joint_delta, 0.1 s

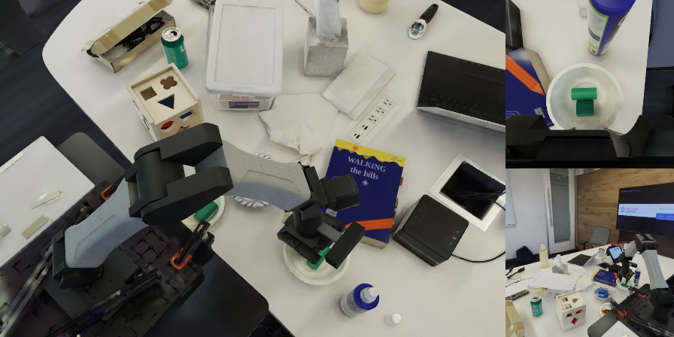R joints -35 136 89 -34 14 55, 350 -257 86, -2 -29 -96, -100 3 1, 52. Camera 86 -343 932, 34 29 -89, 65 -76 0

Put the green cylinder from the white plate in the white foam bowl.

R598356337493613632522
